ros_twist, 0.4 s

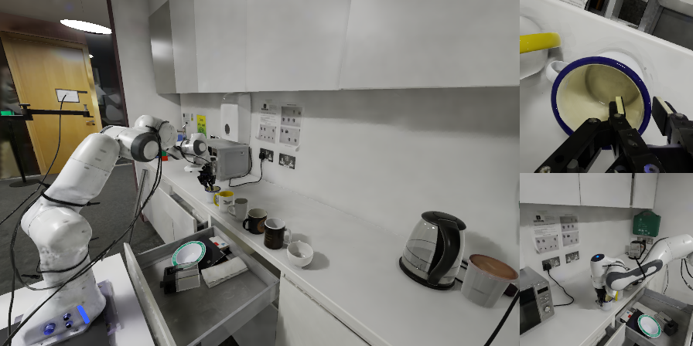R 655 291 65, 7 -20 -98, -33 92 -21, 34. Camera 74 -788 571, 64 70 -31, 74 -67 4

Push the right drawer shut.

twist: {linear: {x: 0.001, y: 0.000, z: 0.146}, angular: {x: 0.00, y: 0.00, z: 0.00}}
gripper: {position: 0.034}
